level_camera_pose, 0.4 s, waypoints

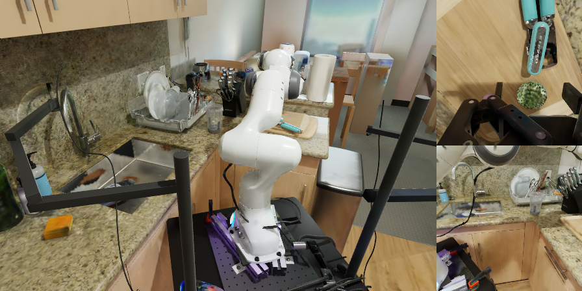R 352 545 1486, -3 100 9, -83 3 -56, 79. Camera 845, 0 49 87, 100 -1 0
R588636621497600509417503444079

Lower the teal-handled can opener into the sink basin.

R601646598500600500431500428080
